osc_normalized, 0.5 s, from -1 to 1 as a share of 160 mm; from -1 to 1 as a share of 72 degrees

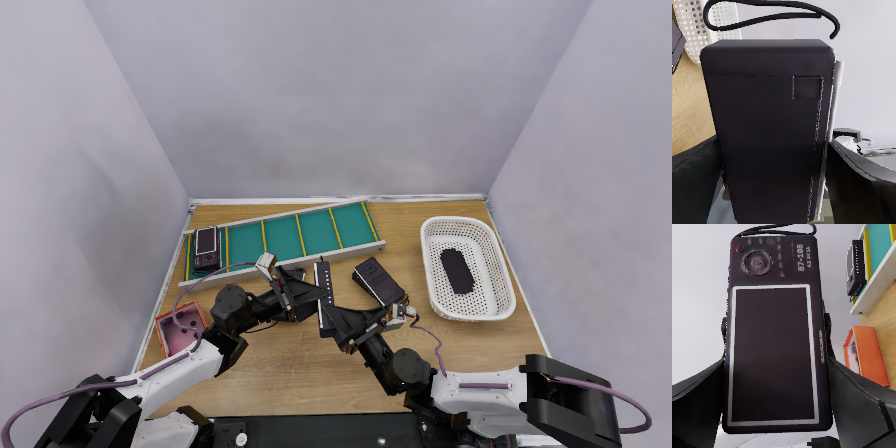R 204 -8 232, 86 50 11, 10 5 -99, 76. L 245 13 238, 44 -90 1, -11 -5 99, 76. Camera -66 -8 887, 62 -3 -78, -5 -100 -1

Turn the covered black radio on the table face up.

[0.000, -0.006, -0.001, -0.001, 0.000, -0.007, -0.42, -0.002, 0.000, -0.006, -0.001, 0.006, 0.006, -1.00]
